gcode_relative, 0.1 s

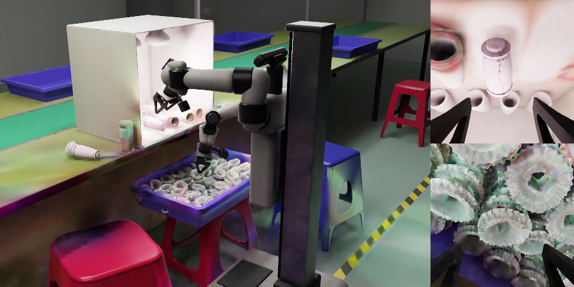R 488 -191 -162, 33 -9 -94, -56 78 -27, 77. L 597 -69 113, 50 0 -87, 1 100 1, 61. Base. Camera -781 1540 729, 53 -77 -34, -82 -57 0

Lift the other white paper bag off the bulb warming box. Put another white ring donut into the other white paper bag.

T1 G91 G1 X4.3 Y-3.2 Z-10.2 A0.0 B0.0 C0.0 S78.5
T2 G91 G1 X10.5 Y-1.2 Z-18.1 A-0.1 B-0.1 C0.5 S61.7
